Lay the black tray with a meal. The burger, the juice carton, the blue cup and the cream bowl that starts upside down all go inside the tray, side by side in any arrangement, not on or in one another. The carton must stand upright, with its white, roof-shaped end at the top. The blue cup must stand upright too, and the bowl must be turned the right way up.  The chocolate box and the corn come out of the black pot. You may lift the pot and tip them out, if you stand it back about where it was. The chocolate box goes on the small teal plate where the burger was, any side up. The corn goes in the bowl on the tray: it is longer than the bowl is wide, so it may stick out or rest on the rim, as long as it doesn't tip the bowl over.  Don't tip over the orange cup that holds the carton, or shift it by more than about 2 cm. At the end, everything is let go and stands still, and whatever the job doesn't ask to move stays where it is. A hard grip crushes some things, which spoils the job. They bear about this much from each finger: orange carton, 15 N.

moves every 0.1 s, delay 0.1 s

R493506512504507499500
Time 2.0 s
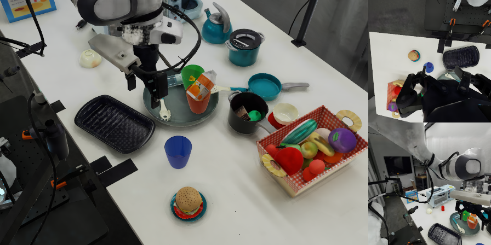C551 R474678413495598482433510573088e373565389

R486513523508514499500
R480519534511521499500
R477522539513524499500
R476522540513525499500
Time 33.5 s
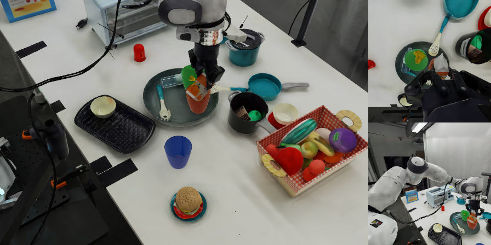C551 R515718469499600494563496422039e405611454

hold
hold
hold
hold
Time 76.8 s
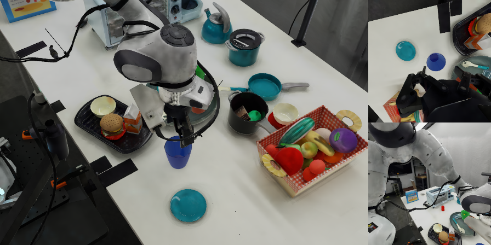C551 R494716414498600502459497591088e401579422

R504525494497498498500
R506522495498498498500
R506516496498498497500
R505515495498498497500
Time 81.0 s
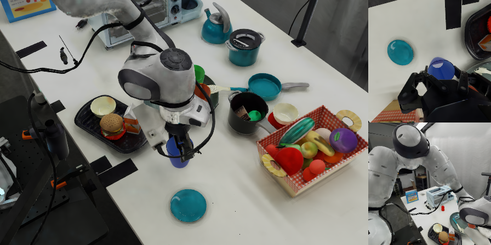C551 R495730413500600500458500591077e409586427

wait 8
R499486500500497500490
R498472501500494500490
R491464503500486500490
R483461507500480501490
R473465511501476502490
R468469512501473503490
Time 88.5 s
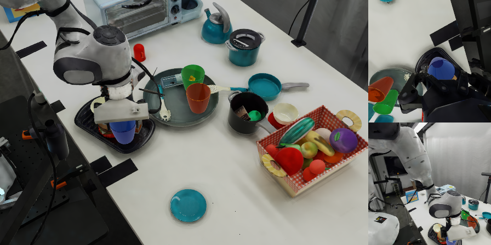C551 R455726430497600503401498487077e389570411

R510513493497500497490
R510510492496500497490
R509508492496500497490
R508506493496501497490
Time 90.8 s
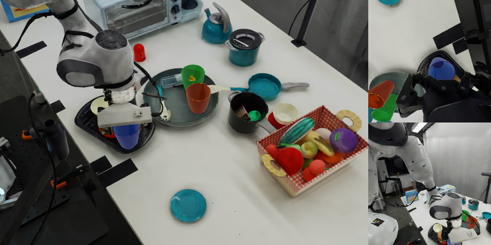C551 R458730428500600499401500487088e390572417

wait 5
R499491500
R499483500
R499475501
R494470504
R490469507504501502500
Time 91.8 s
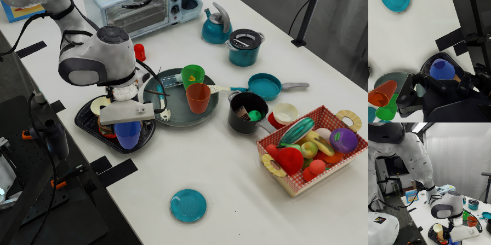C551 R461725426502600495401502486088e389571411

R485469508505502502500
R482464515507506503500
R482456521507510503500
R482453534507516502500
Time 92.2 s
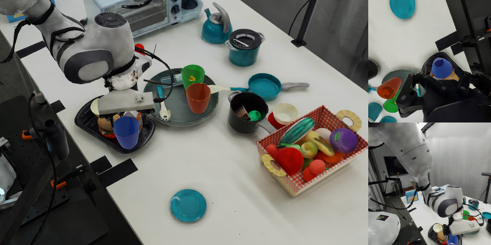C551 R459716428502600495401501489088e387567393

R485452544506520501500
R486460548503521500500
R487469547501520500500
R489480537499517501500
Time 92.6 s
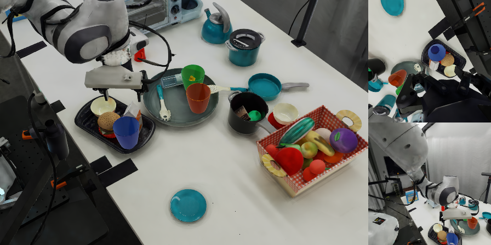C551 R456703442501600501400501509088e384567381

R489485536498518501500
R490488538498519502500
R491490536498517502500
R491492539497517501500
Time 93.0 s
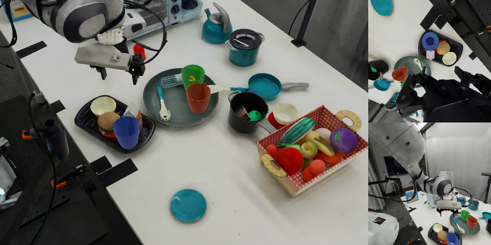C551 R453698454501600503404500527088e383566383

R491493540496518501500
R492495537496516501500
R492495539496517501500
R493495540496518501500
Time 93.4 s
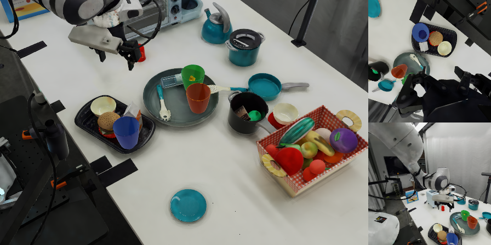C551 R451695465501600503408499540088e383566388

R493495537496517501500
R493494539496517501500
R493493540496518501500
R494493536496516501500
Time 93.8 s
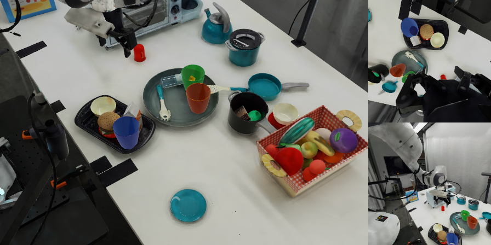C551 R448691478500600503418499557088e382566396

R509500518501510500500
R524506500505504499500
R537511486509500498500
R533511483508498498500
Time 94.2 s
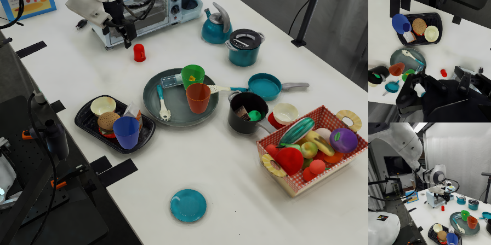C551 R453690483501600508423496563088e383567400

R534513480509496498460
R533514481511495497460
R537515480512494497460
R529514482509494497468
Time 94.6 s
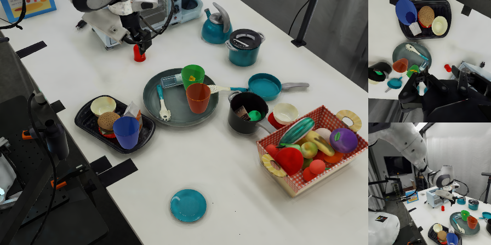C551 R464692478502598521421489561063e384567401

R531514482509494496478
R534514483510494495489
R539514481511494495500
R535512483507495495500
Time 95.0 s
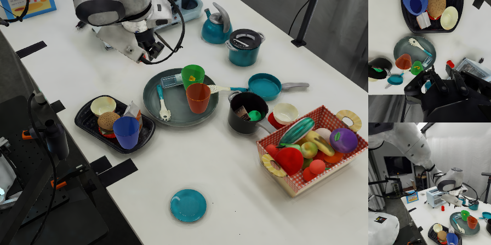C551 R473695474503594534419482556041e386568405

R538511483507494494500
R538511485509494495500
R541512485511493495500
R534511487508494496500
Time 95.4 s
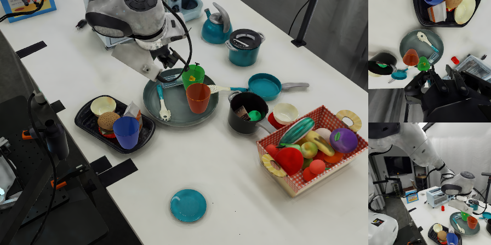C551 R485697468507589545416481551041e390570410

R536512487508494496500
R537512489509493496500
R542513488511493495500
R535513489508494496500
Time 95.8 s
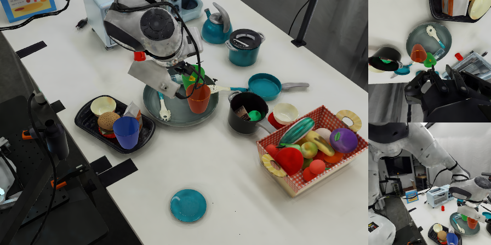C551 R495698464508583556414478546041e396574415

R537514487509494495500
R538514488510494495500
R542514487511494495500
R535514488508495496500e535524506
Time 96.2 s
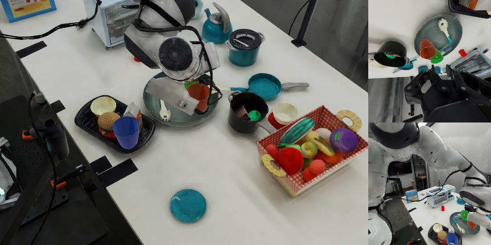C551 R505700460510576564412477541041e404578418

R536515488509495495500e538526503
R537515489510495495500
R540514488511494495500
R534514489509495496500
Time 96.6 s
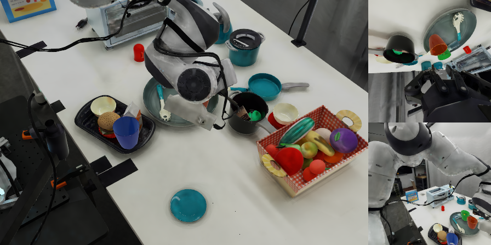C551 R516701455512568573409477536041e414585418

R531515490508495496500
R526515493506496496500
R523513496506496497500
R519512497505496497500
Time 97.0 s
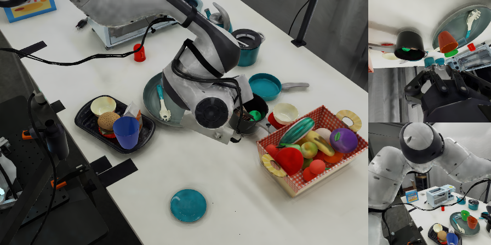C551 R526703451513560579408478532041e423592417

R515511498504496498500
R512510498503496498500
R510510499502497499500
R508509500502497499500
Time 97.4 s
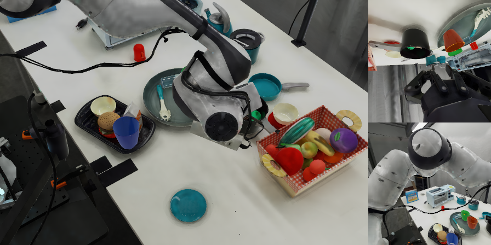C551 R531704449513555583407478529041e428597416

R507509500502497499500
R507509500503497499500
R505509500502497499500
R502509500
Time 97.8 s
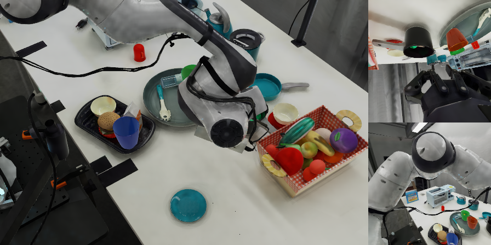C551 R534705448513552584406479528041e430599415

R500509502
R498508503
R497507504
R497507503
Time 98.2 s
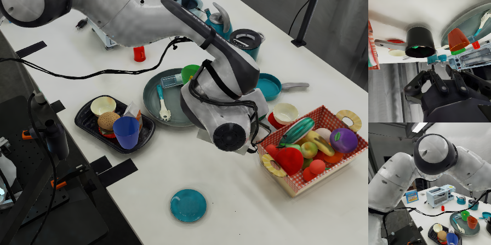C551 R535705448513552585406479527041e431601414

R497507502
R498505501
R499503500
hold
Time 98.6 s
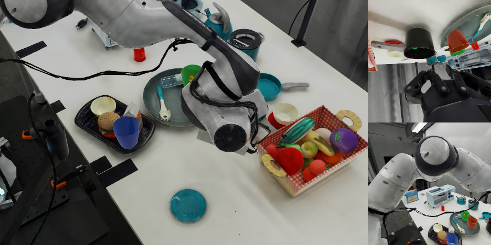C551 R534707449512552585406479526041e432602415

hold
hold
hold
hold
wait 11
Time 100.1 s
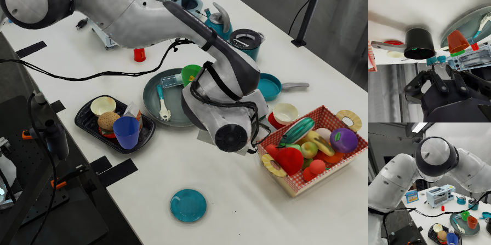C551 R534707449511552585406479526041e432602415

hold
R502510508
R505519514
R507526518
R510530519
R511531516
R511528511
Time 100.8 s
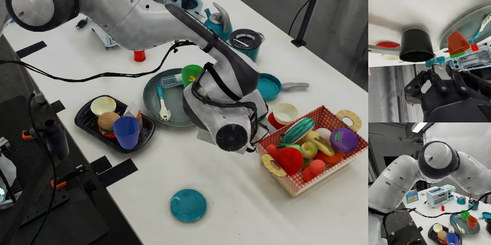C551 R533712453509552585406477524041e434605416

R510525508
R510518505499502498500
R510515505499503498500
R510514505500503498500
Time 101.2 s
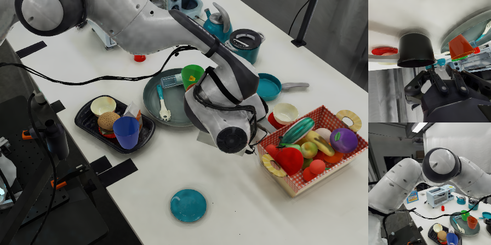C551 R533717455508552585406477524041e435608417

R509515505500503498500
R508517505500502498500
R508518505499502498500
R509515504499502497500
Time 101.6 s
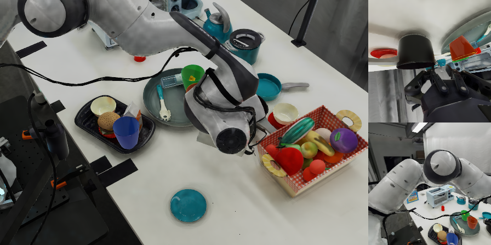C551 R533719456508552585406477524041e435609418

R509512504499503497500
R509509503500503497500
R509508502500503498500
R508508502500502498500
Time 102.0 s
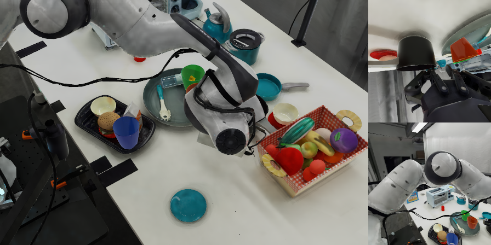C551 R533720456509552585406477524041e436610418

R508508502500502498500
R507508502
R505506501
R503503500
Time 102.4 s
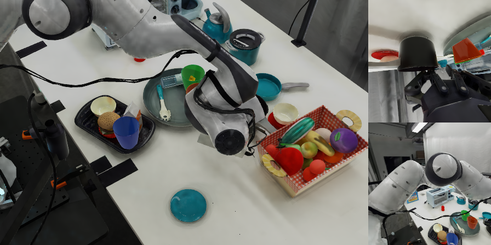C551 R535721457511552585406478525041e436611418

hold
hold
R500498500
hold
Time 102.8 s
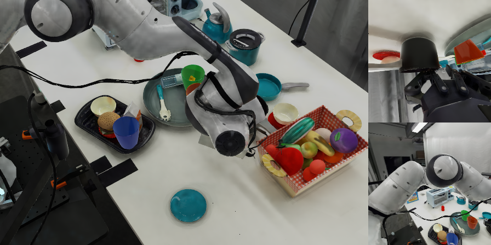C551 R536722456511552585406479526041e437612418

hold
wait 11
R499499500500500500460
R499499500500500500460
R499499500500500500462
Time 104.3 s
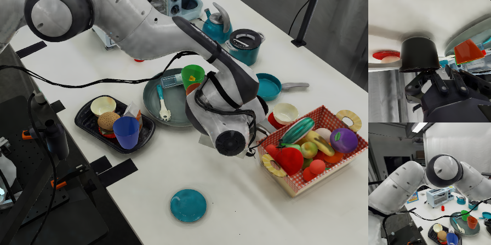C551 R536722457511552585406479526027e437612418

R499499500500500500473
R499499500500500500483
R499499500500500500493
R499499500500500500494
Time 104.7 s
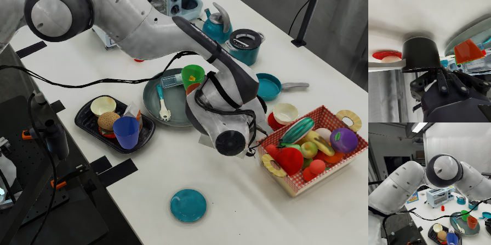C551 R536722457511552585406479526006e437612418

R499499500500500500494
hold
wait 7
R491489508
R483478515
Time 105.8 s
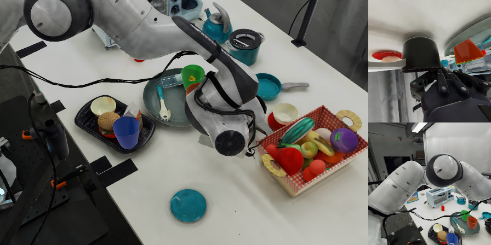C551 R535722457511552585406479526006e435610419

R485464517494502505494
R491453514489505510494
R490447501484508515494
R486446490482510517494
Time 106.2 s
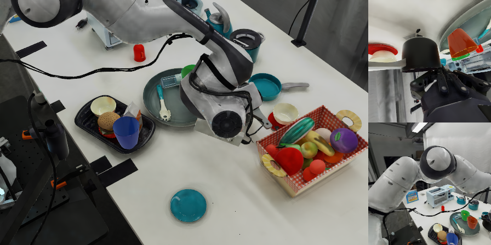C551 R532711462509559580407475529006e429602421

R477460476481512517494
R469474467482513517494
R472487470486511514494
R470497470486511513494
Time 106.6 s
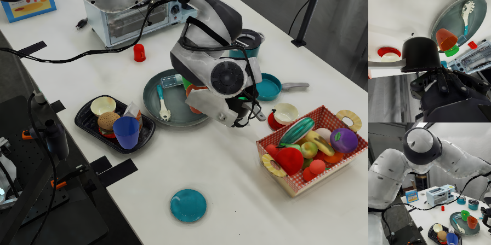C551 R525700455506574567415469542006e419591422

R469502468485511513494
R474502474487510511494e481482494
R473502474486511510494e479481494
R472502472485512510494
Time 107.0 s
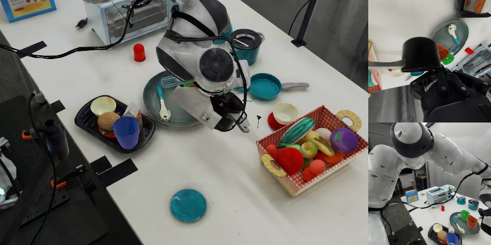C551 R516703447502583556422466553006e413586421

R476500476487511509494
R474501475486512509494
R473503473485514509494
R478503476487512507494
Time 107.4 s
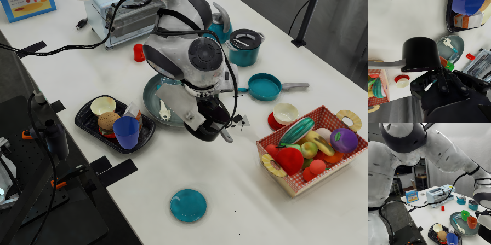C551 R507705439498590543430468564006e408582420

R476504476486513507494
R475506474484514507494
R480504477486513505494
R479505477485513505494
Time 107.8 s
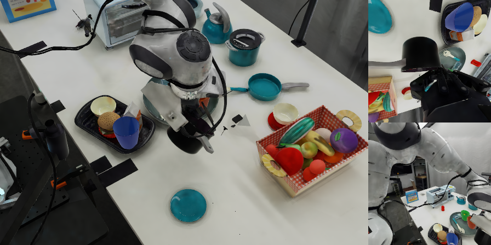C551 R497710432494595530439473575006e403579421

R477506476484514505494
R482504478486513504494e487493498
R481506478485514503494e487494500
R479507477483515503494
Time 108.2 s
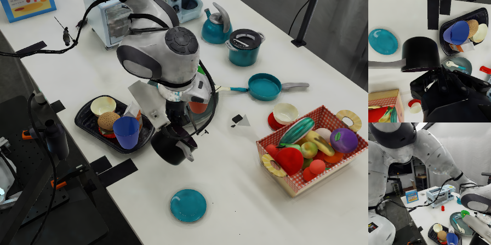C551 R488714426490598516448481583006e399578422

R484504480485514502494
R482506481484514501494
R481509479483515500494
R487507481484513500494
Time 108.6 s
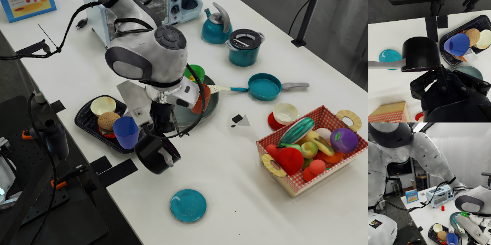C551 R479718421487599504456491589006e397578424

R500508486485510506494
R515508491485507511494e522532536
R525509493484505517494
R531511495482504520494
